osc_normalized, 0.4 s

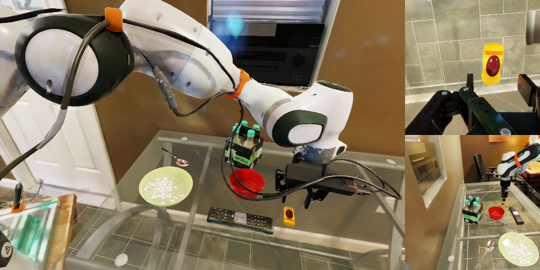R 747 -95 74, 0 0 -100, -76 65 0, 58. Camera 338 -379 544, 33 80 -51, 93 -38 1

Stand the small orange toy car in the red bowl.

[-0.009, 0.000, -0.211, 0.004, 0.009, -0.021, -0.33]
